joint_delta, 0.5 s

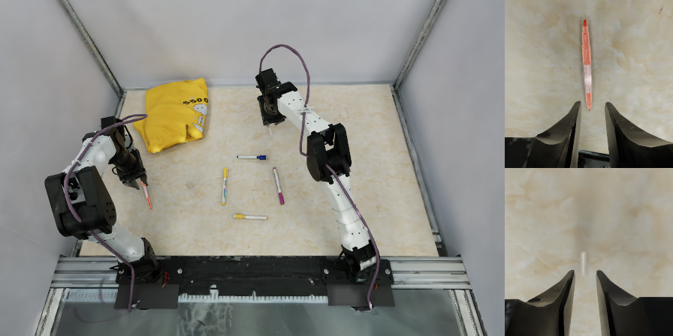R joints 26 142 132 -50 8 11, 521 -68 56, 49 10 -87, 20 -98 1, 23. L joints 14 92 63 -52 0 -9, 273 368 64, 15 3 -99, 40 -92 3, 23. Camera -186 -51 941, 50 5 -86, 1 -100 -5

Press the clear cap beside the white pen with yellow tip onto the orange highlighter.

R500504504496501504501 L505522501530481502501
